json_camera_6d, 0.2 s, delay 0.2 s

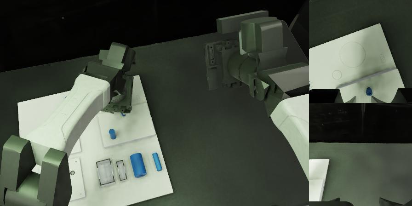R 164 -66 706, -18 -32 93, 97 -21 11, 74. L -101 25 855, 0 12 99, 100 7 0, 28. Camera 819, -1 -48 -88
{"right": {"position": [0.164, -0.066, 0.706], "rotation": [-0.162, -0.923, -0.350, 0.970, -0.213, 0.113], "gripper": 0.074}, "left": {"position": [-0.101, 0.025, 0.855], "rotation": [0.073, -0.991, 0.116, 0.997, 0.073, -0.004], "gripper": 0.028}}

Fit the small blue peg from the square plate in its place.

{"right": {"position": [0.164, -0.066, 0.707], "rotation": [-0.162, -0.923, -0.348, 0.971, -0.213, 0.113], "gripper": 0.074}, "left": {"position": [-0.090, 0.017, 0.852], "rotation": [0.045, -0.995, 0.093, 0.998, 0.041, -0.046], "gripper": 0.028}}
